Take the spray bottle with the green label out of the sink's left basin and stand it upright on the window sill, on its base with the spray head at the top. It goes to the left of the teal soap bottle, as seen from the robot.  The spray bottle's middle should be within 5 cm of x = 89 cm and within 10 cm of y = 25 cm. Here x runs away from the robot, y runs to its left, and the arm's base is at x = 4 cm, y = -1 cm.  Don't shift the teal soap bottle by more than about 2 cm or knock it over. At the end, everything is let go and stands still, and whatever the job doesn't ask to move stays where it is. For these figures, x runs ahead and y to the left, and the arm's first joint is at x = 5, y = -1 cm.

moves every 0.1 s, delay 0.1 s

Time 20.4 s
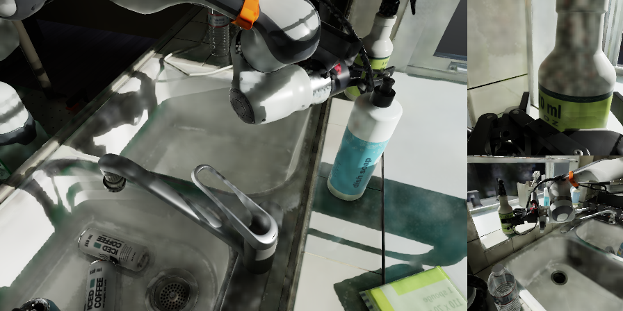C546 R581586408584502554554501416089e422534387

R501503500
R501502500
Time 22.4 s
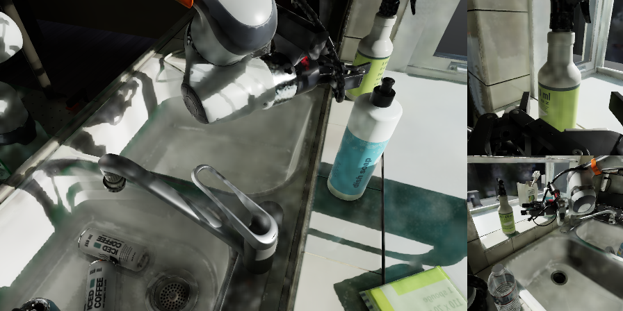C546 R562577395584503554554501416089e406519385

R497494499
R498496499
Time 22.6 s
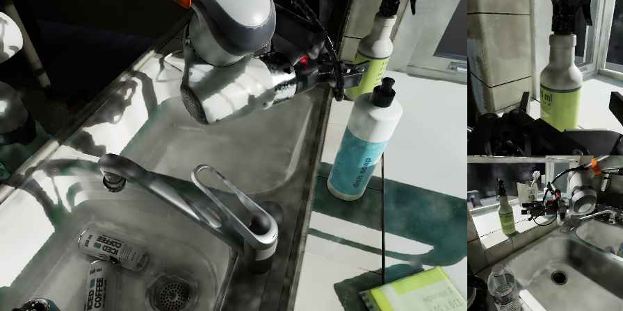C546 R562576396584502554554501416089e406518385

R499498499
hold
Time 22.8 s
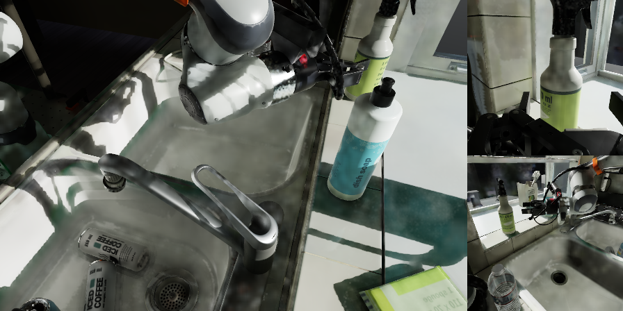C546 R561575395584502554554500416089e405518385

hold
hold
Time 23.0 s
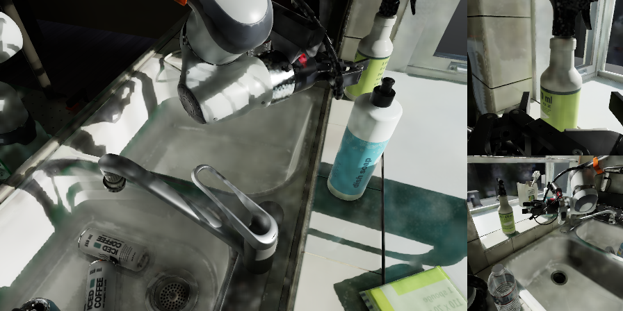C546 R561575395584502554554500416089e405518385

hold
R502500501
R502500501
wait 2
R502500499
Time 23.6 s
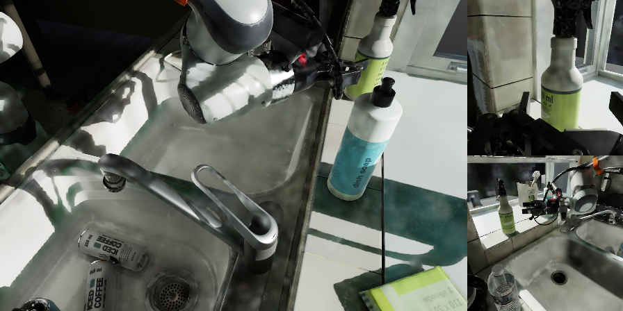C546 R561576396584502555555500416089e405518385

R502500499
R502500499
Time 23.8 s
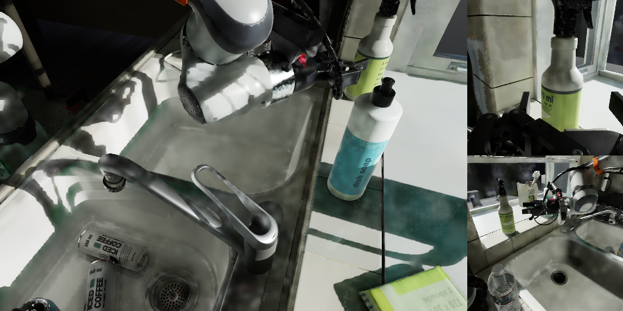C546 R561576396584502555555500416089e405518385

R502500499
R502500499
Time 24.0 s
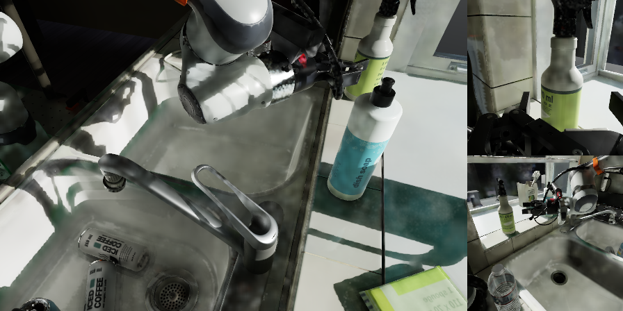C546 R561576395584502555555500416089e405518385

R502500499
R502500499
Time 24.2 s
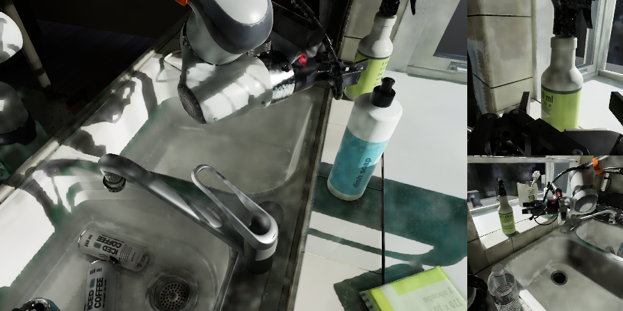C546 R561576395584502555555500416089e405518385

R502500499
hold
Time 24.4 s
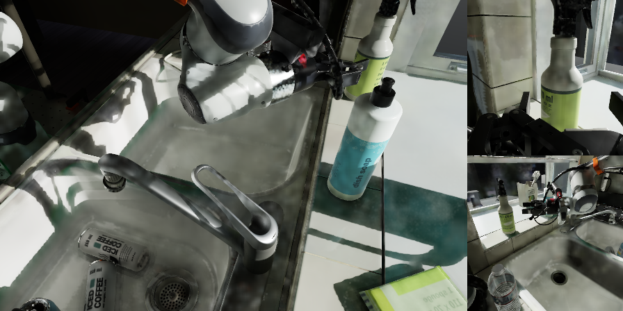C546 R561576395584502554554501416089e405518385

hold
hold
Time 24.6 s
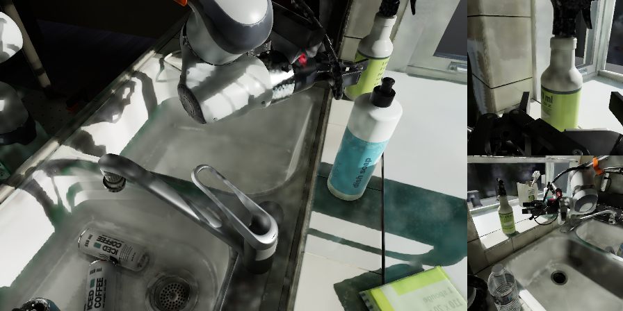C546 R561575395584502554554501416089e405518385

hold
hold
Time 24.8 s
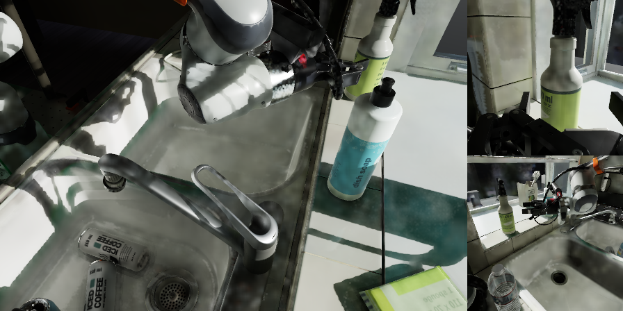C546 R561575395584502554554501416089e405518385

done
